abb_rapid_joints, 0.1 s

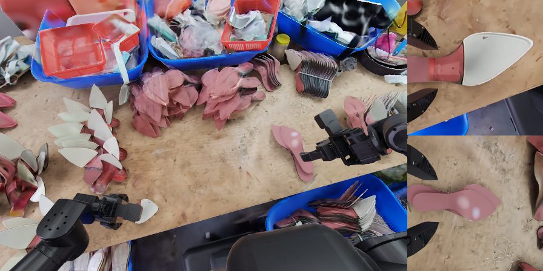R joints 20 -80 -21 -123 -116 71 -38, 340 -372 114, 30 5 -95, 28 -96 3, 75. L joints 64 89 36 -126 -14 17 -63, 295 377 21, 0 0 -100, -93 37 0, 71. Camera 159 80 856, 41 -9 -91, -22 -97 -1
T_ROB_R: MoveAbsJ [19.7,-80.4,-21.0,-122.8,-116.3,70.8,-38.3], vmax, fine, tool0;
T_ROB_R: g_MoveTo 74.7;
T_ROB_L: MoveAbsJ [64.5,88.7,36.3,-126.0,-13.7,16.6,-63.0], vmax, fine, tool0;
T_ROB_L: g_MoveTo 70.6;

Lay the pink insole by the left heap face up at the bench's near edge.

T_ROB_R: g_MoveTo 73.8;
T_ROB_L: MoveAbsJ [65.2,89.9,35.4,-125.4,-13.4,17.0,-61.2], vmax, fine, tool0;
T_ROB_L: g_MoveTo 32.3;
